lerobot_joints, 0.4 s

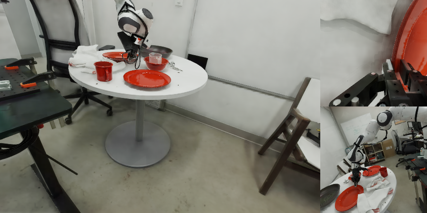R joints -15 65 16 -75 30 139 -18, 740 70 40, 12 56 -82, 19 80 57, 15. Camera 22 -762 341, 69 50 -52, 64 -76 11
{"j1.pos": -14.8, "j2.pos": 65.2, "j3.pos": 16.3, "j4.pos": -75.5, "j5.pos": 29.9, "j6.pos": 138.7, "j7.pos": -18.2, "grip.pos": 18}

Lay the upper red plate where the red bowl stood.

{"j1.pos": -13.9, "j2.pos": 66.3, "j3.pos": 15.1, "j4.pos": -74.3, "j5.pos": 28.3, "j6.pos": 139.3, "j7.pos": -17.0, "grip.pos": 0}
